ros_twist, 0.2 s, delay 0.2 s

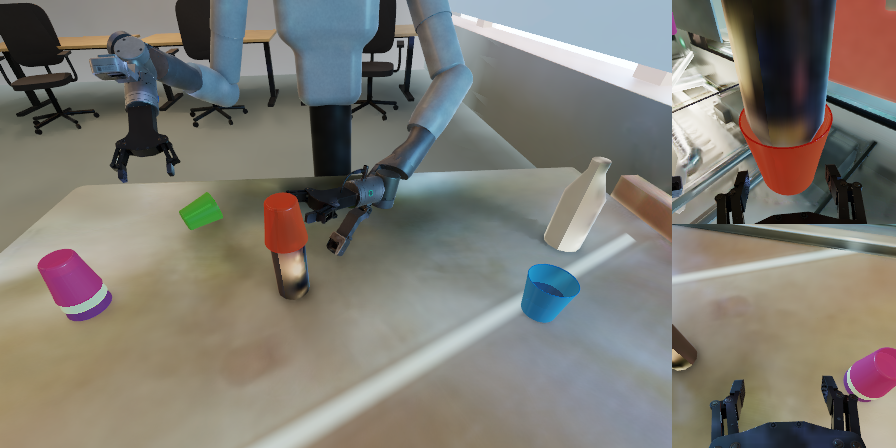R 463 -344 236, 80 19 -57, 24 -97 2, 72. L 522 -74 182, 64 -73 25, 75 66 0, 72. Camera 1013 -12 514, -80 1 -60, 4 100 -3

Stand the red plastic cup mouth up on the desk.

right_twist: {linear: {x: 0.000, y: 0.000, z: 0.000}, angular: {x: 0.00, y: 0.00, z: 0.00}}
right_gripper: {position: 0.072}
left_twist: {linear: {x: 0.024, y: -0.023, z: 0.008}, angular: {x: 0.00, y: 0.00, z: 0.00}}
left_gripper: {position: 0.072}
